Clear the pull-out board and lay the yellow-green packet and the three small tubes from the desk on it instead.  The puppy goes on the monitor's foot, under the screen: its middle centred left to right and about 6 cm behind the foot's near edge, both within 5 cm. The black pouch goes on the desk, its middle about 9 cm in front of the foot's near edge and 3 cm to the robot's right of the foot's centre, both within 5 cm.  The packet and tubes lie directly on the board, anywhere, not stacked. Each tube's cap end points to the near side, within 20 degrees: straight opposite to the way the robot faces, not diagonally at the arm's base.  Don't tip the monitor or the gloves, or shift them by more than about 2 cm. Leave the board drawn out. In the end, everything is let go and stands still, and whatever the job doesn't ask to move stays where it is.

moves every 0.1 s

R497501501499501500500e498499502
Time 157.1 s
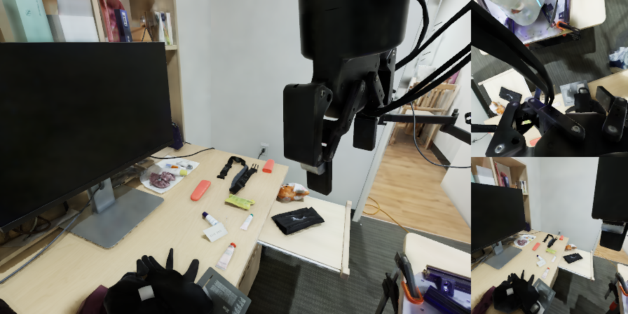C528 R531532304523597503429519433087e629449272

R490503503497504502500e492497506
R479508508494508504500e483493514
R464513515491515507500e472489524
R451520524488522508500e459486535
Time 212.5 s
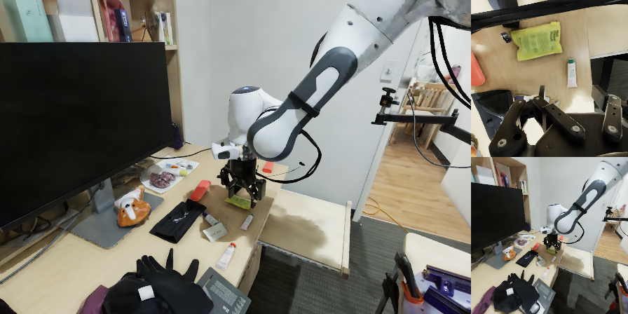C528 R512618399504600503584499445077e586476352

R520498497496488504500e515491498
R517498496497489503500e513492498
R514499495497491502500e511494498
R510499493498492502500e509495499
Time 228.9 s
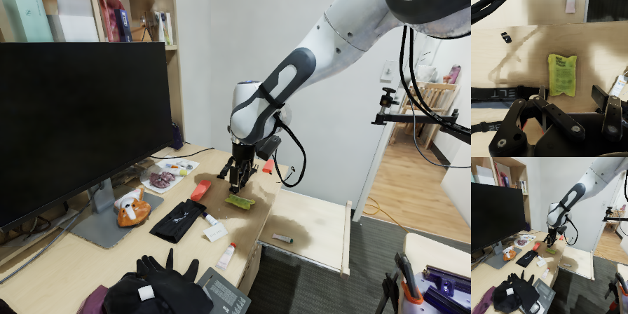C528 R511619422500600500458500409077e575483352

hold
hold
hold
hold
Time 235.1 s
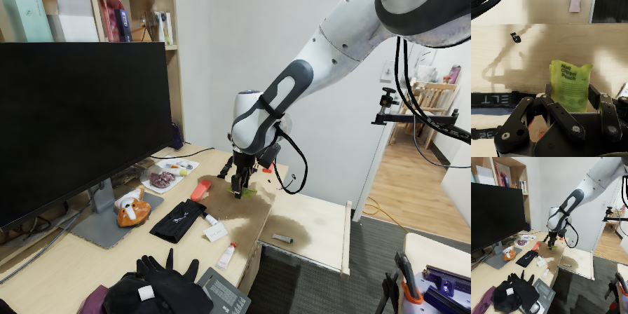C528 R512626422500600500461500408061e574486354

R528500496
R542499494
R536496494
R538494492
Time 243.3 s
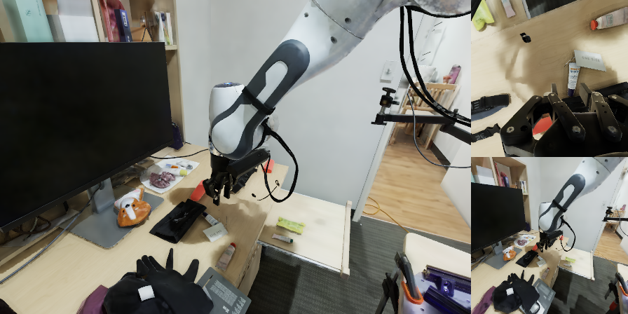C528 R494616399498600502435501424042e567477341

R479503497498503498500
R482503497497502498500
R483503497497502498500
R484503497497502498500
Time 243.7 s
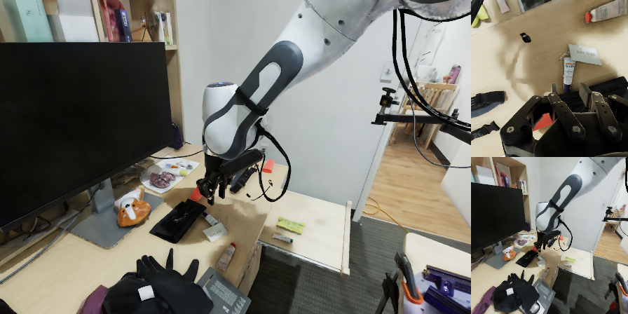C528 R491616399498600502434501425042e565478341

R484503496497502498500
R486503496497502498500
R488503496497501498500
R491503496497501498500
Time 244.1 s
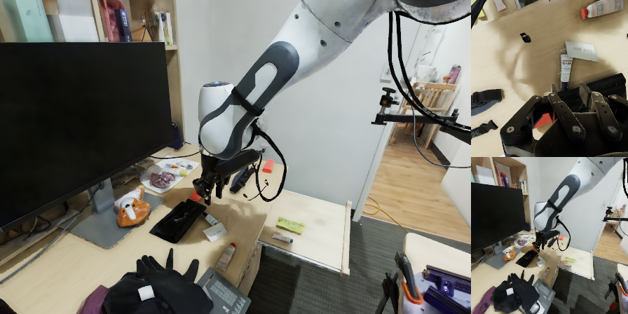C528 R489616399499600502433501426042e564479341

R493503497497501498500
R493503497497501498500
R493503497497501498500
R493502497
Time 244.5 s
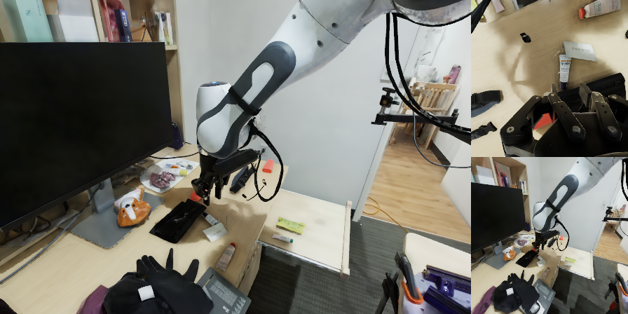C528 R488617398500600501432500427042e563480341

R495502498
R498502499
hold
R502500501
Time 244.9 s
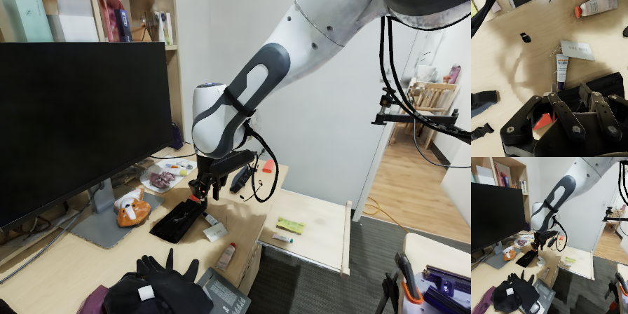C528 R486617398500600500432500427042e562481340

R502499501
hold
hold
hold
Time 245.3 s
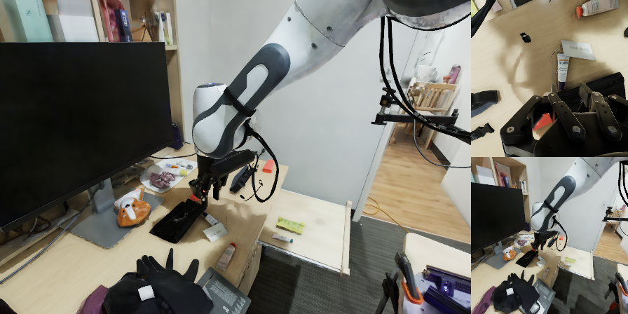C528 R487617398501600500432500427042e562481340

hold
hold
hold
R500514500500502500500
R500528501500504500500
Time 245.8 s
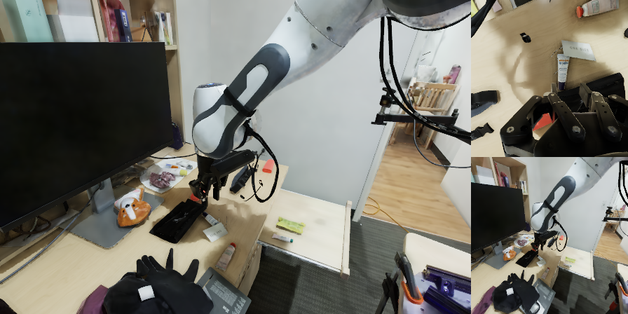C528 R487618398501600499432500426042e562482341

R499531501500504500500
R497538503501504501500
R493541505502504502500
R492537505502503502500
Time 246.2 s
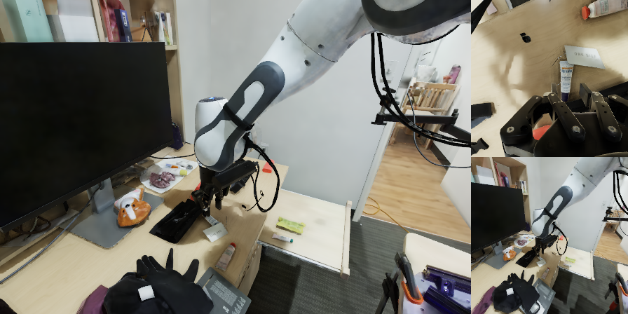C528 R489628397502600498431500427042e560486343

R491532505502503502500
R491524505503503502500
R491518505503503502500
R492513505503503502500
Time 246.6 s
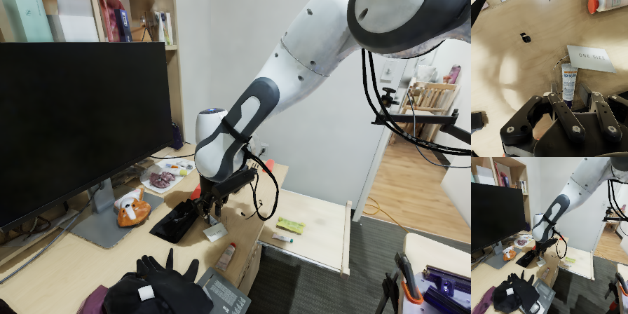C528 R488634397502600497431499428042e558491345

R492510504503502502500
R493507504503502501500
R493506504503502501500
R493505504503502501500
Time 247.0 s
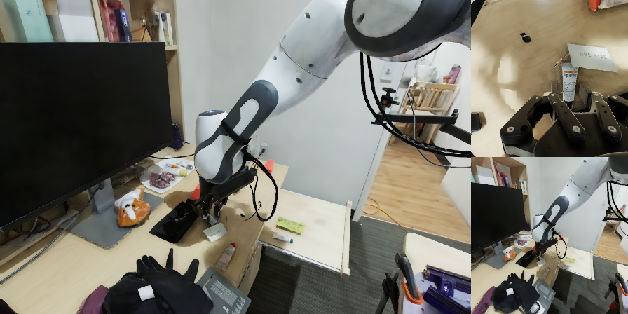C528 R488635397501600497431499428042e558492345

R494505503503502501500
R495505503503502501500
R495505503503502501500
R497503502502502501460
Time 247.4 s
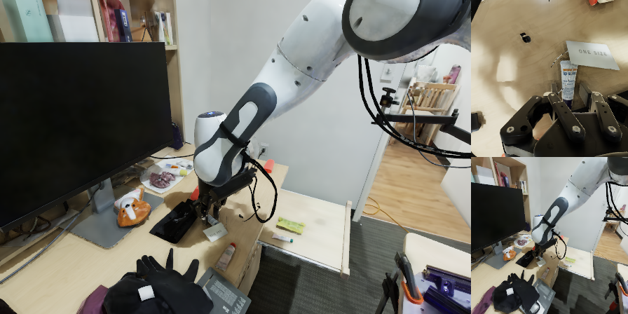C528 R487636398500600499430499429040e557493345

R498502502501501500460
R500500502501500500461
R501499502501500500470
R501499501500500500479
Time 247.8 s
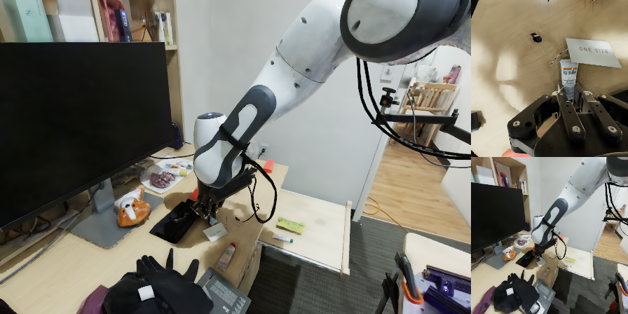C528 R486636398500600500429500429019e557494345

R501499500500500500481
R501499499500500500481
R501499499500500500481
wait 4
R504496505
R507493510
R511490519
R515486527
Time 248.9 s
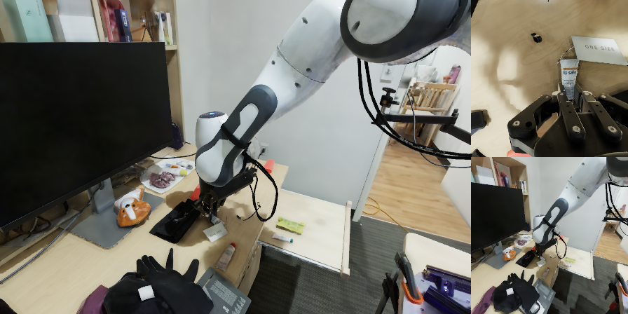C528 R488636401500600501428501430018e557493345

R518481531
R520477533
R520467527498497499490
R520459521497497499490
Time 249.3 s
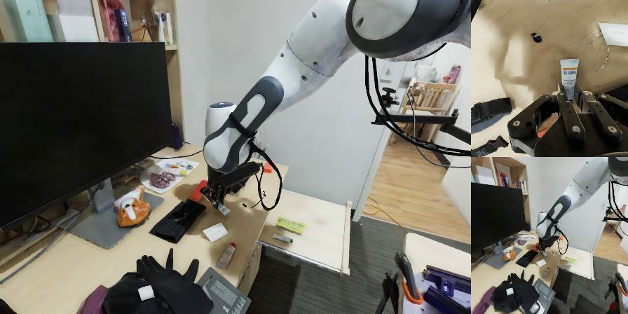C528 R493631412499600503428501431018e561492348

R514466510497497499490
R509476500496497499490
R505487493496497499490
R504494489496497499490
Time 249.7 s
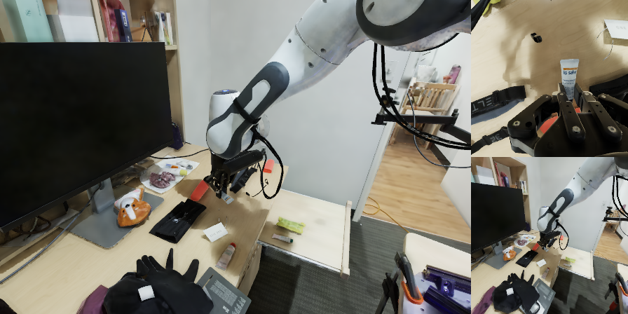C528 R494624416499600504428502431018e563489348

R505496489496497499490
R506496490496497499490
R505495493496498499490
R504495495
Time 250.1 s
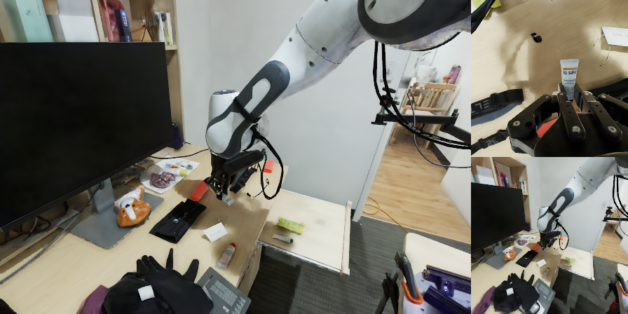C528 R495624414501600501430501429018e564488348

R502496497
R501498498
hold
hold
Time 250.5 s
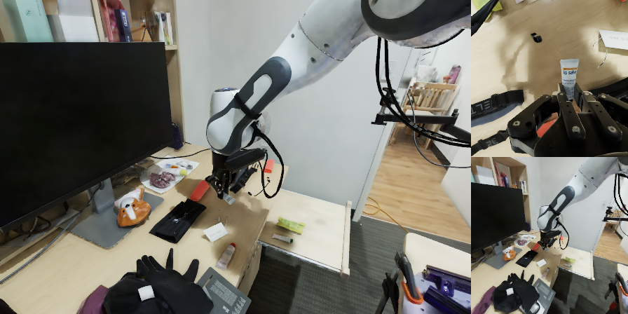C528 R496623413500600499430500429018e565487348

hold
hold
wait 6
R507500503501508500490
R515499505501516500490
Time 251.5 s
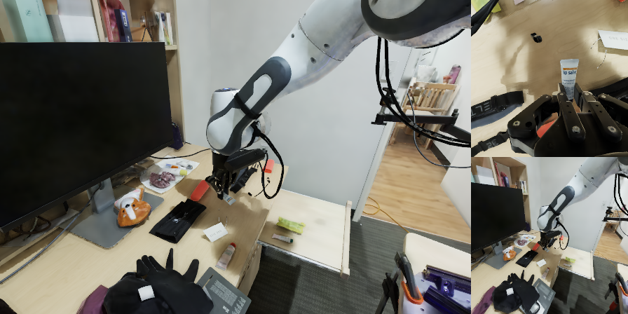C528 R496623413500600499428499431018e565487348

R522499507501524500490
R526497508501527500490
R527496508502529500490
R527496507502529500490
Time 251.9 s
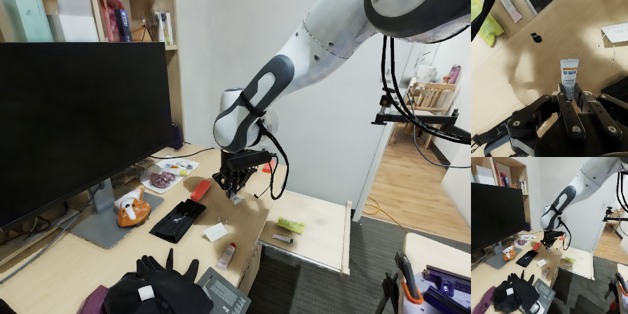C528 R504623416501600498413500451018e566485348

R526497506503529500490
R526498506503529500490
R526498505503530500490
R526498505503530500490
